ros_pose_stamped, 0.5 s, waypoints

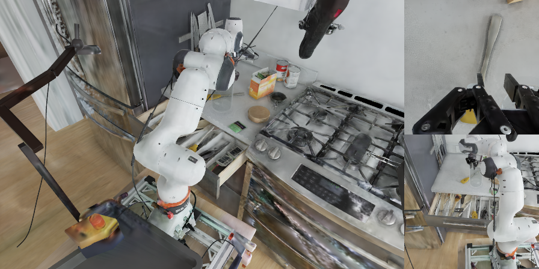R 726 166 91, 0 -1 -100, -56 -83 1, 33. Camera -374 -389 845, 60 41 -69, 56 -83 0
pose: {position: {x: 0.7256, y: 0.1662, z: 0.0914}, orientation: {x: 0.956, y: -0.293, z: 0.000, w: 0.005}}
gripper: {position: 0.0335}

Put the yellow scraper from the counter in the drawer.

pose: {position: {x: 0.7269, y: 0.1654, z: 0.0141}, orientation: {x: 0.956, y: -0.293, z: -0.002, w: 0.003}}
gripper: {position: 0.0338}
